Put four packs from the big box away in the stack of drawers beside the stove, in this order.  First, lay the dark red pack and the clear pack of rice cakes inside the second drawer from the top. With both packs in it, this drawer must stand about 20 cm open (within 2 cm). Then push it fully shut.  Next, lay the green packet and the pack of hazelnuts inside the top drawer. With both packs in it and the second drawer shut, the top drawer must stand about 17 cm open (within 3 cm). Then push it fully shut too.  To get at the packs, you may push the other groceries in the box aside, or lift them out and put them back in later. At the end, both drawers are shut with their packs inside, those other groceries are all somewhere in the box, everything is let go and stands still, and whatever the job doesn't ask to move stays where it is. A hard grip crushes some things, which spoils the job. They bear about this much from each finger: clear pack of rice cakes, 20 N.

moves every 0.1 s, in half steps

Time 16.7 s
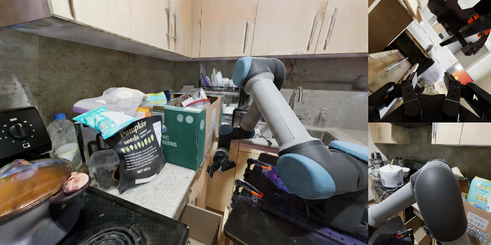C519 R538612397463502407566431472054

R448258406470506397527
R449258402470506397525
R451264396483508401521
R456272389496510408518
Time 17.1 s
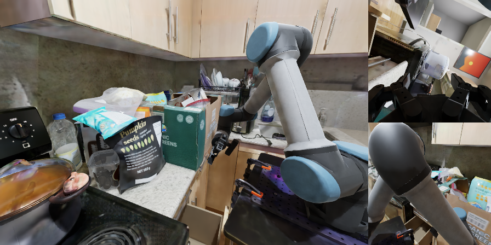C519 R532583387463508408530407480078

R459284384520514416508
R465296380539514423505
R476308411555514432500
R485318446566514438500
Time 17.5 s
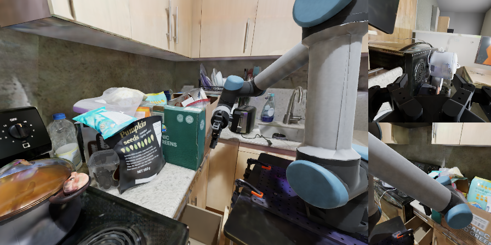C519 R527558375465532412496406467085

R503340528568512451500
R516358601566510463500
R529376662562508473500
R536388701558506478500
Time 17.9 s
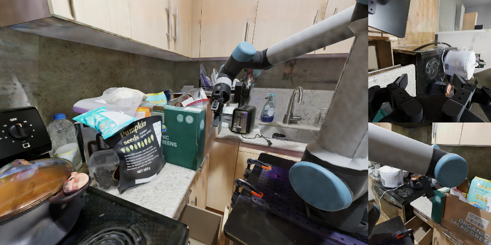C519 R528541383470560426479420444085

R541396724558506480500
R544402735557506482500
R544404741557504482500
R543406743555504483500
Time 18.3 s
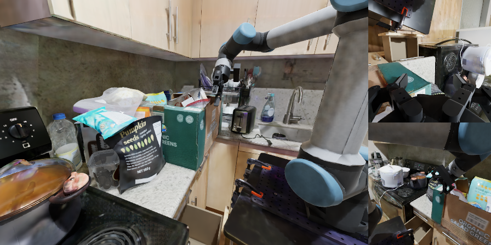C519 R533529411474578443472437427085

R527418736556506479500
R508430727555508477500
R481450701554512472500
R462466677553514470500
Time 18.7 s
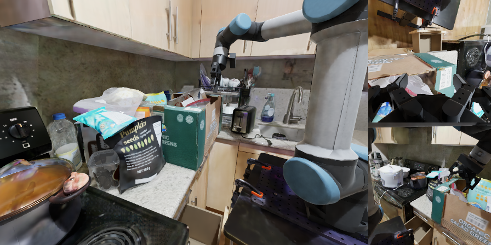C519 R535521438481591463465458416085

R440482657552516465500
R423490643552518465500
R411496634553520463500
R404500630553520463500
